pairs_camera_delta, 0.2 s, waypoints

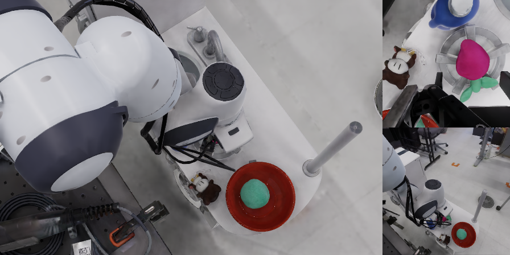R 50 6 1158, -1 24 97, 27 -93 23, 73. Camera 1232, 0 -25 -97

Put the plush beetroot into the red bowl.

position x=+5 y=-5 z=+21 rotation rx=-0.5 ry=-0.1 rz=-2.5
